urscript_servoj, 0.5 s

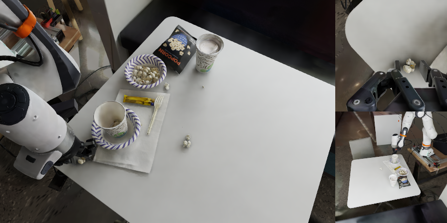R joints -8 23 -9 -146 16 168 16, 414 -150 14, 0 0 -100, 74 68 0, 40. Camera 712 -207 653, -17 42 -89, 92 38 1
servoj([-0.1372, 0.3965, -0.1531, -2.5440, 0.2717, 2.9253, 0.2771])
rq_move(139)

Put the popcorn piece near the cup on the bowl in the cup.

servoj([-0.1370, 0.3868, -0.1532, -2.5517, 0.2714, 2.9251, 0.2773])
